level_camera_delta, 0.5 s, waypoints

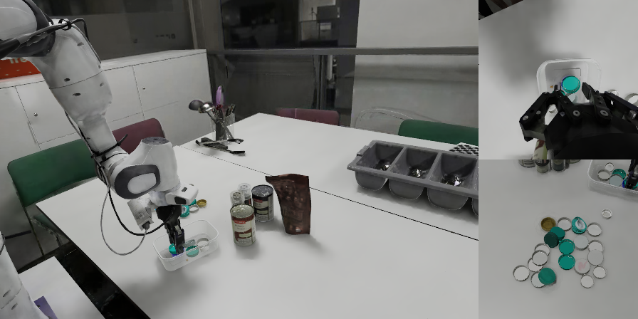R -239 600 725, -1 100 -1, -51 0 86, 51. Camera 633, -3 42 91, 100 8 0

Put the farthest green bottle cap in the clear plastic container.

R502435501500500499515
